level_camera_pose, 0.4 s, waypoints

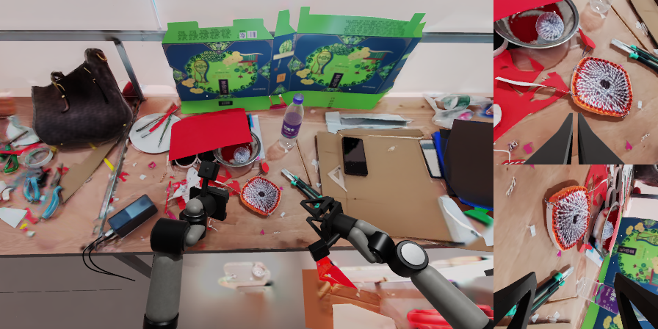R 187 678 281, -66 51 56, -38 -86 33, 67. L -44 654 325, 42 62 66, 90 -22 -37, 4. Base. Camera 790, 2 84 54, 100 -3 0
R547669320434551556462414533067 L489664331542562566590478463004 B500500500

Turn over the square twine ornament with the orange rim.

R547669321434550556463414534068 B520496500
